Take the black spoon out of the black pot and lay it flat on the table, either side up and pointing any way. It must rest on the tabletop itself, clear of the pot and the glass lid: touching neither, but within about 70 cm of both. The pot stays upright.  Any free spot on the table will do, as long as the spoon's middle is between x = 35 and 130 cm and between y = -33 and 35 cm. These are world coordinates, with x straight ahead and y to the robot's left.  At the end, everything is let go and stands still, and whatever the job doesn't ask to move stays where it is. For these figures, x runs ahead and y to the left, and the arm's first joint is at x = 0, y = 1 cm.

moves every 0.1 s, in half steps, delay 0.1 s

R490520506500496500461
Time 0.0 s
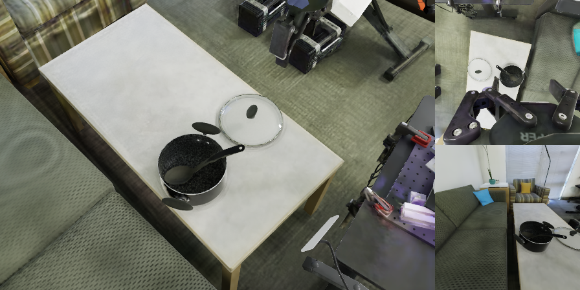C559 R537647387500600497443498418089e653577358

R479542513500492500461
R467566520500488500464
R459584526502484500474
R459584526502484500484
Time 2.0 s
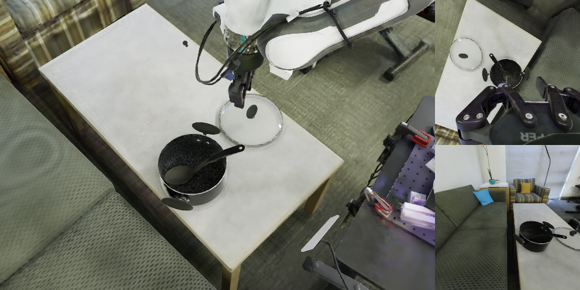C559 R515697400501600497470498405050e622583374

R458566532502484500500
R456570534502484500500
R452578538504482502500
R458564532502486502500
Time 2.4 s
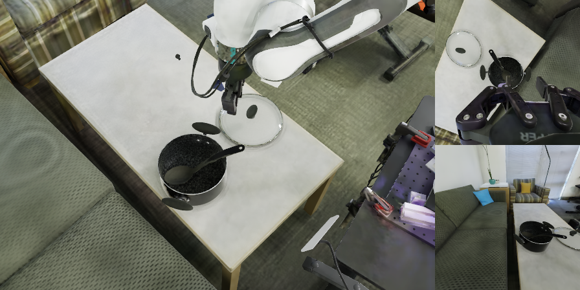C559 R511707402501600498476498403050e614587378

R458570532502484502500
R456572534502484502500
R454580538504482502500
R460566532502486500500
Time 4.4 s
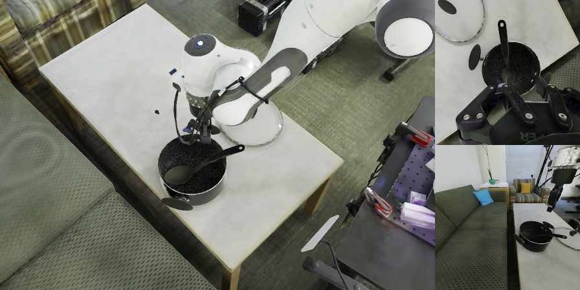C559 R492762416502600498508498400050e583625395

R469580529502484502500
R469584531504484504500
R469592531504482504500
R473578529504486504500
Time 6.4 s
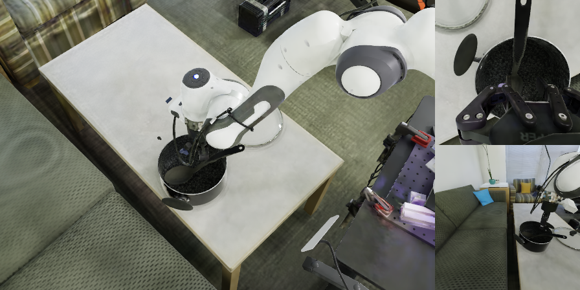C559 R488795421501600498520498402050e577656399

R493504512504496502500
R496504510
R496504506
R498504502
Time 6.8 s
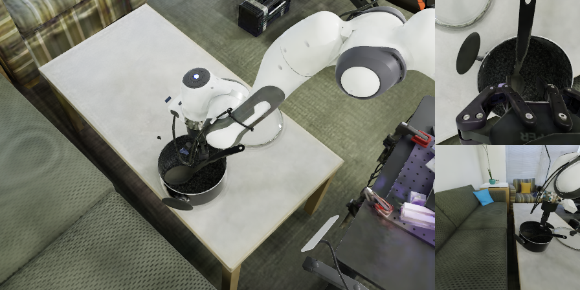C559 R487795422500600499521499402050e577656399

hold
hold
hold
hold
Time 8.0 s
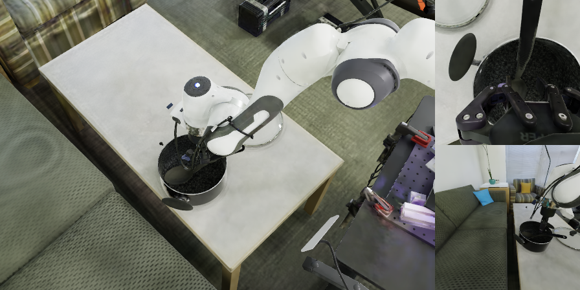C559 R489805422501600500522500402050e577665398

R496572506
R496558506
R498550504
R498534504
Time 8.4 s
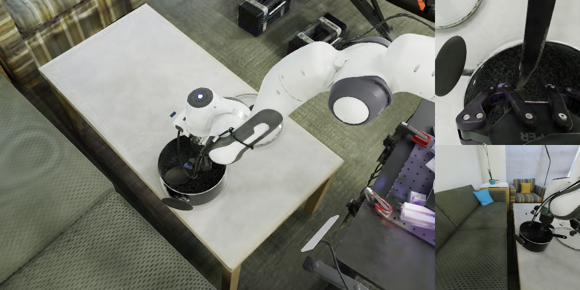C559 R489815422501600500521500402050e578676397

R498522502
R496510502
R498504500
hold
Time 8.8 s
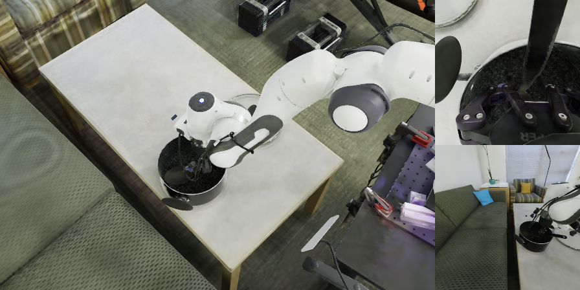C559 R489819423500600501521501402050e579681396

hold
R502500498498502498460
R504500498498502498460
R504500498496502498460
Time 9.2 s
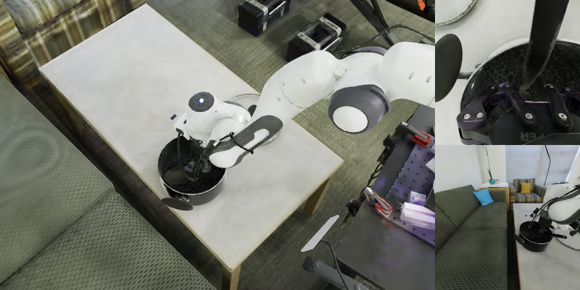C559 R489819423499600501521501402042e579681396

R504500498498502498463
R502500498498502498473
R500500498498500500481
R500500498498500500481
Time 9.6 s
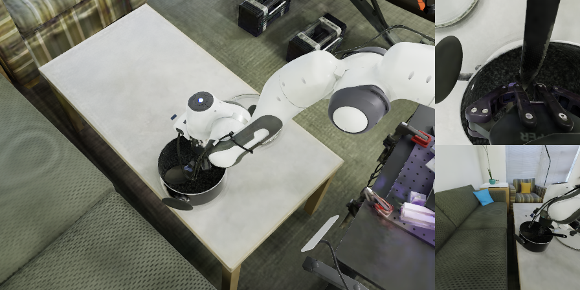C559 R489819423500600501520501402019e579681396

R500500498498500500481
hold
hold
hold
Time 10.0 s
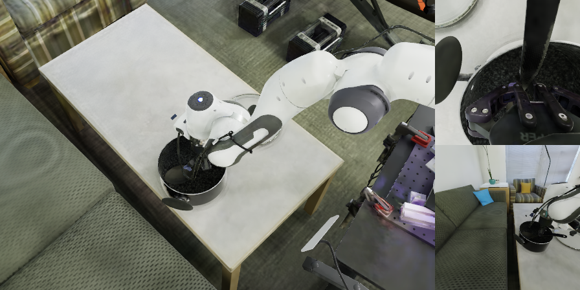C559 R489819423501600500520500402019e579681396

hold
R506486500
R514470503
R526442505
R538412508
R548380508497500512490
R556356507495500524490
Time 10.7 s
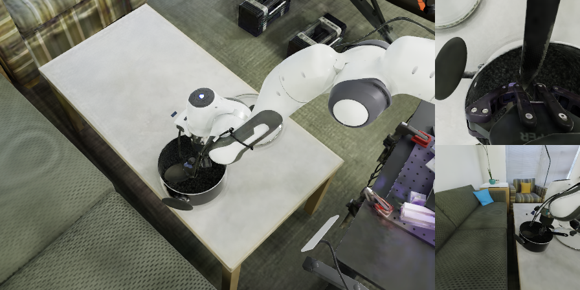C559 R489814424499600500520500402019e579674398

R564350501493500532490
R579354486488498533490
R580396468489496522490
R568430459491496512490
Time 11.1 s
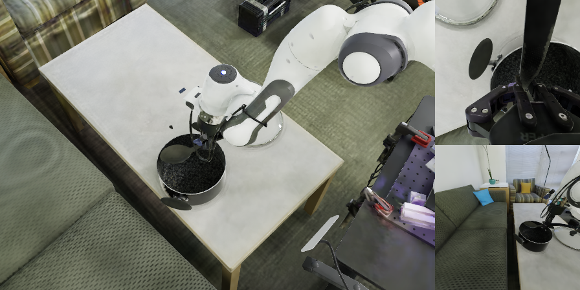C559 R490797430482598498518502402019e581655406

R548454462496494504490
R530466465498494504490
R519472473
R515474481
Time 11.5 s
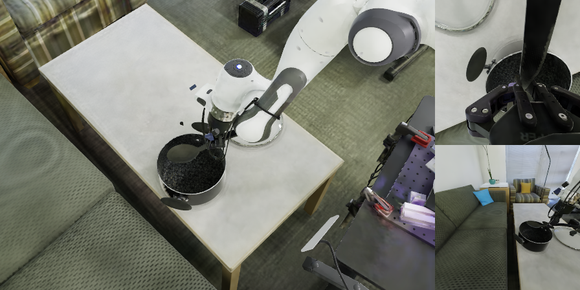C559 R495793427479598496519499402019e584646409

R519482487
R523492487
R523502487e500488496
R517508489
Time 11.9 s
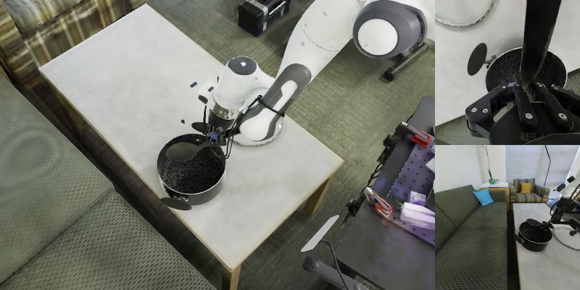C559 R496789426477597496521500402019e585643410

R506510492
R500508498
R496504502
R494502504
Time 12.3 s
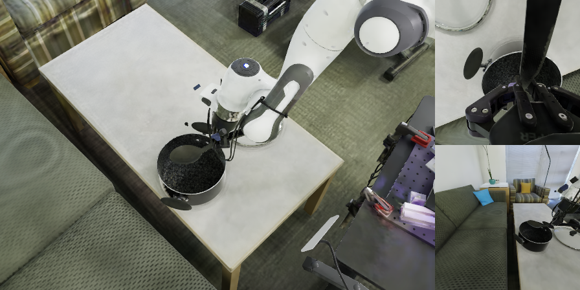C559 R498789424478597495521499402019e585642410

R494502502
R494502502
R494502504
R494502504
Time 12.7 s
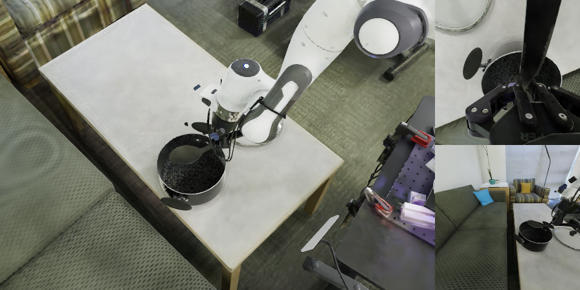C559 R498790424478597494521499402019e585642409

R494500506
R496502504
R498502502
hold
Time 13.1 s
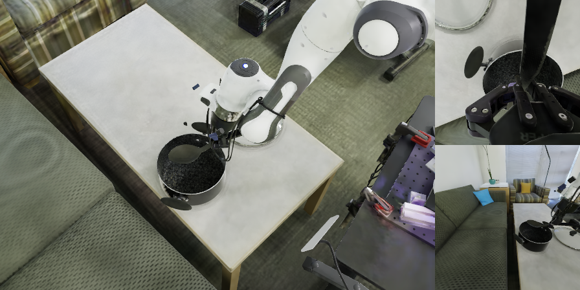C559 R497789425478597495521500402019e584642409

R500504500
R500504500
R500504500
R517504483498496502490
R534504466498490508490
R553504444495484512490
R569500427495480516490
R574492425493478518490
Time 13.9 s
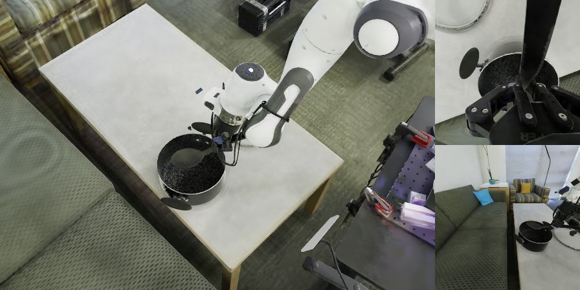C559 R500791421476597494525500403019e585642410

R578486424493476518490
R580480422491476520490
R580476420491474520490
R565474433491480516490
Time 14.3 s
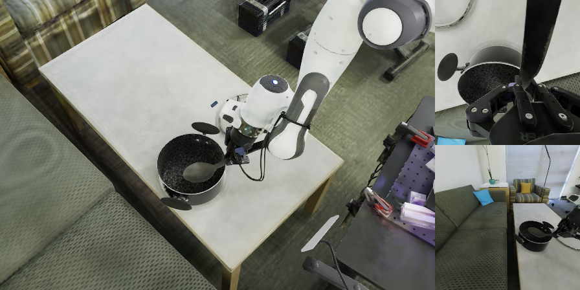C559 R510793411469594489534500406019e588642414

R561484433491480516490
R559494431491478518490
R562506423489476520490
R547506434489480518490
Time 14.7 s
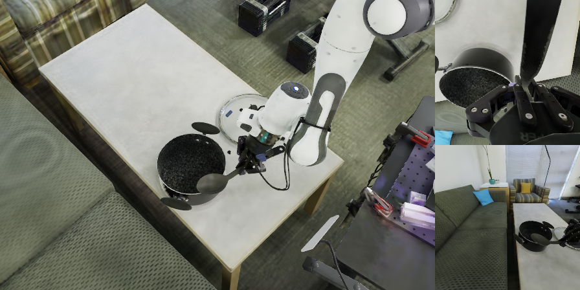C559 R520794403465592483543500410019e592642419

R535526446489482520490
R520544455489482520490
R514562459489482522490
R501550468489486520490
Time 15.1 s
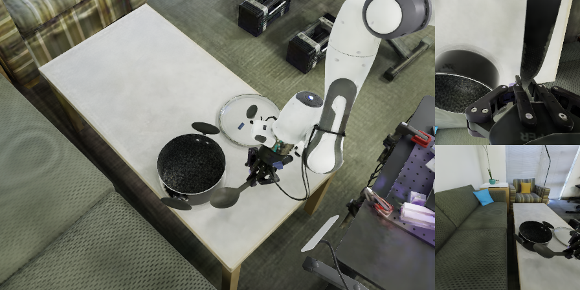C559 R528800397464590476552499415019e596649424

R491560478491492518490
R481566483493496516490
R477574487495498512490
R475560485497500512490
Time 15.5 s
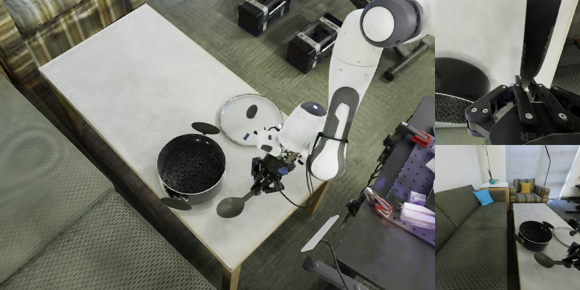C559 R531811394462588472556498417019e600662428

R475556487498500510490
R476548489498500510490
R474542489498498510490
R476536489498498510490
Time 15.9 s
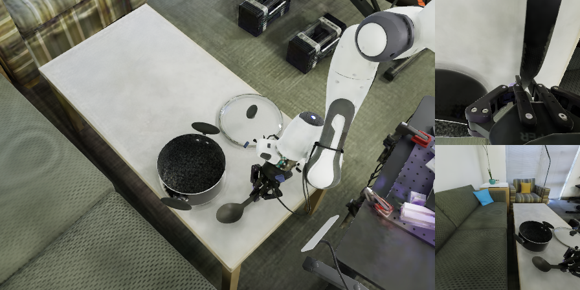C559 R530821394461588472555498417019e601673427

R478524489498498508490
R480518491498498508490
R480512491498498506490
R482510491496498506490
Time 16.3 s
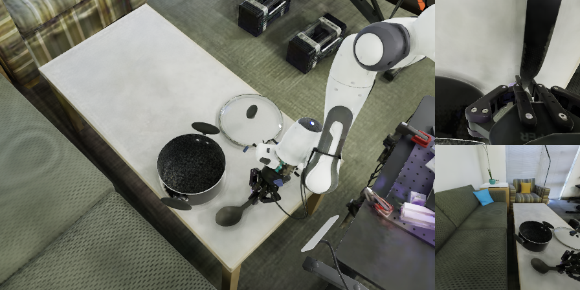C559 R530827394460587473555499417019e601679426

R484510489496498506490
R484506489496498506490
R484506489496498506490
R486504489496498506490
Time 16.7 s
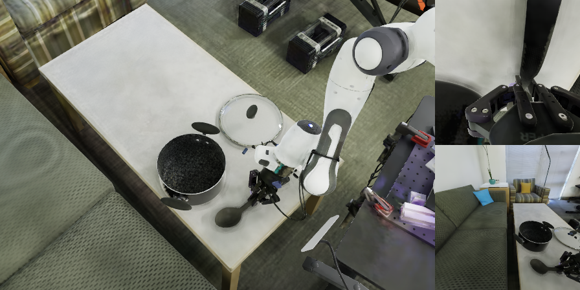C559 R529829394460587473555499417019e602682426

R486502489496498506490
R488500489496498506490
R490498490496498506490
R490496490496498504490
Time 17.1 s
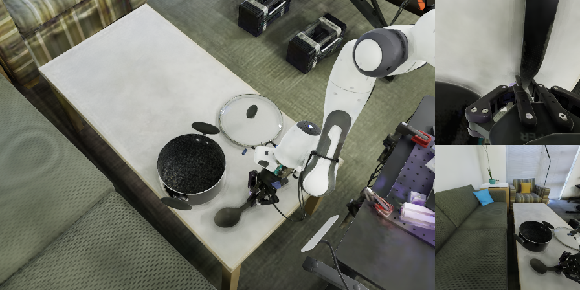C559 R529830394459587473555500417019e603683426

R490496490
R490496490
R492496492
R494494496
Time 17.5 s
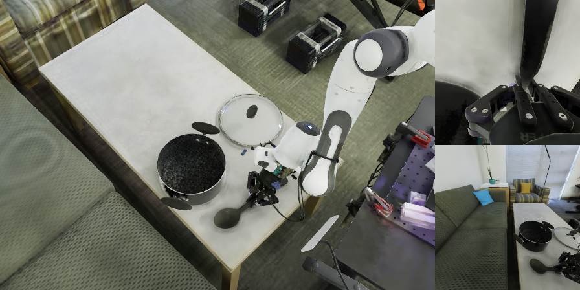C559 R528831393459587472556499417019e603684426

R496494498
R498496500
R498496500
hold
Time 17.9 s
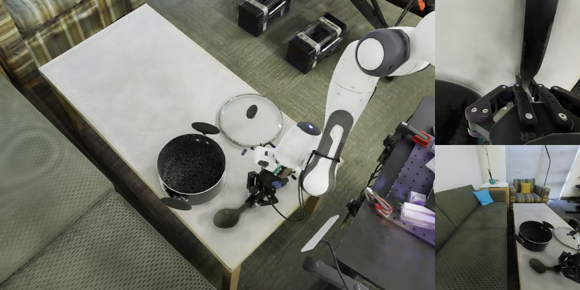C559 R527830393458586471556499417019e605685427

hold
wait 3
R502498500500500500538
R502498500502500500538
R502498500502500500537
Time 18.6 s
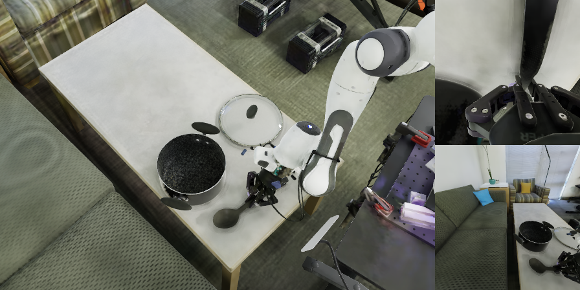C559 R527830393458586471556499417023e605685427

R502498500502500500528
R502498500500500500518
R502498500502500500509
hold
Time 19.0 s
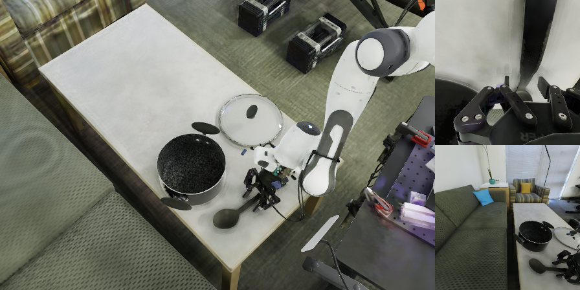C559 R527830393458586471556499417056e605685427

hold
hold
hold
hold
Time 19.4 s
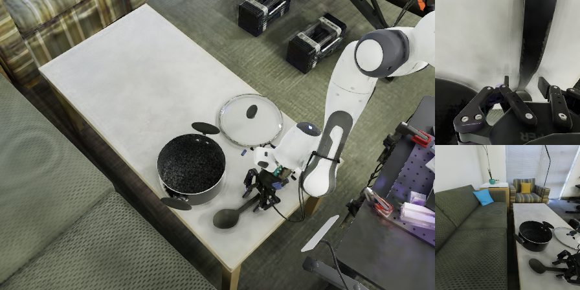C559 R527830392457586471556500417056e604685426

hold
hold
R502482498
R500464500
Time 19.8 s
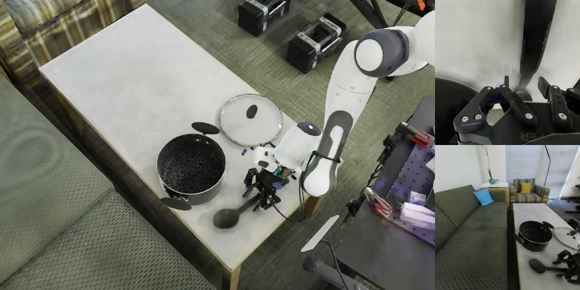C559 R527830393457586471556500417056e604684426

R500428500
R502396500
R506368500
R510352500
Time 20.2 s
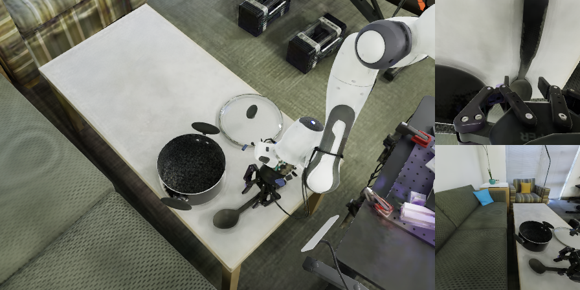C559 R526821393455585471556501417056e602676428

R514360501500498494500
R516374499500498494500
R516416499500498494500
R514452497
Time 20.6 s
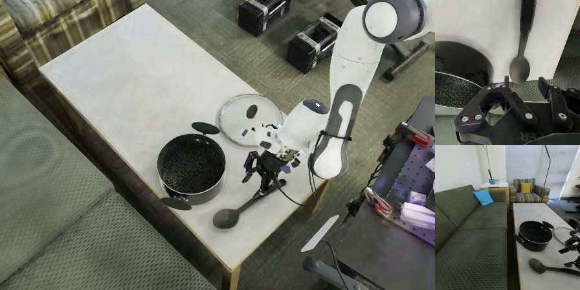C559 R526802393456585471556501417056e600658429

R510482494
R508498496
R504504498
hold
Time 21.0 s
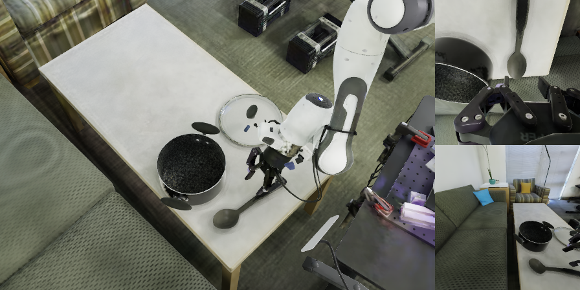C559 R528797392457586471556500417056e600652429

R498502502
R496502502
R494500502
R494498502
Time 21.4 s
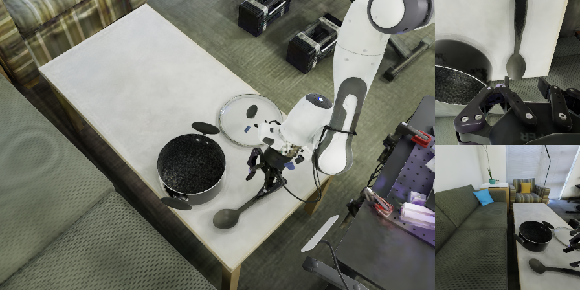C559 R528798392458586471556500417056e601652429

R494498502
R496500504
R496500504
hold
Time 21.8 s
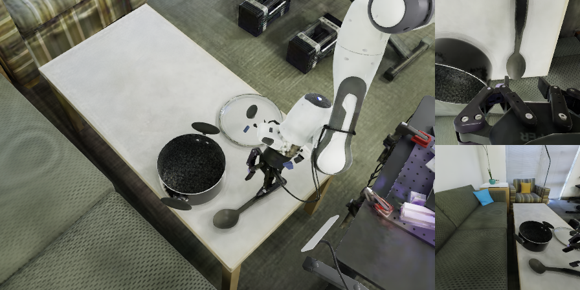C559 R528797392458586471557500417056e601652429

hold
hold
hold
hold
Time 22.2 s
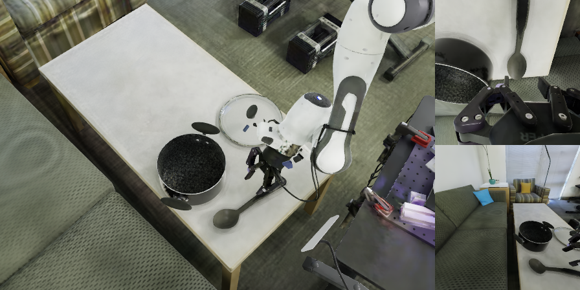C559 R527797393458586471556500417056e601652429

hold
hold
hold
hold
